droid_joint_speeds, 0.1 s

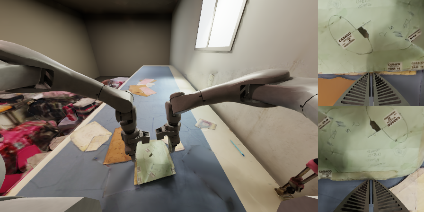R joints 22 -27 -110 -110 37 -64 45, 288 -53 36, 1 -2 -100, 98 21 0, 6. L joints -39 41 130 -121 -83 61 -6, 233 172 32, -2 3 -100, -98 -20 1, 5. Base. Camera -120 25 611, 87 0 -50, 0 -100 0

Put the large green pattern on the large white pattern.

[-0.08, 0.10, 0.07, 0.04, 0.05, -0.08, -0.06, 0.95, 0.00, 0.07, 0.03, 0.01, 0.13, -0.07, -0.12, 0.96, 0.000, 0.000, 0.00]
